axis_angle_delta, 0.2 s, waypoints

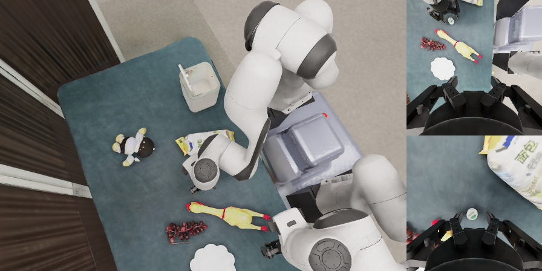R 457 -17 30, -1 0 -100, -94 -33 0, 62. L 326 247 290, -2 1 -100, -100 0 2, 85. Camera 517 83 1141, -11 -25 -96, -92 38 1

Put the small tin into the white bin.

right position: 0.4 0.1 -0.5; rotation: -0.75 -0.62 0.25 0.5; gripper: 6.2
